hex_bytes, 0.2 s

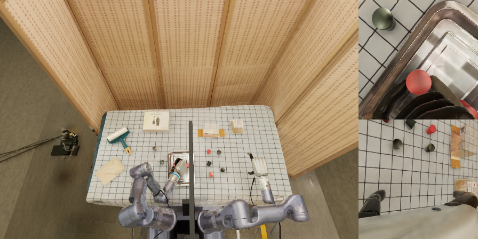R 413 1240 405, -36 83 43, -2 -47 88, 104, tips -7 68 140, -12 157 139, -25 79 102, -36 78 79, -53 79 71. L -53 1373 436, -23 96 15, 77 9 63, 23, tips 32 94 112, 60 115 132, 54 76 86, 61 79 67, 72 81 52. Camera 1416, -2 86 51, 100 2 0

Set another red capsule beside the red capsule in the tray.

8008008008008008000008008008008008008008008008008008008008008008007E37FC8437FD80B802E00800800800800800800800800800800800800800800800
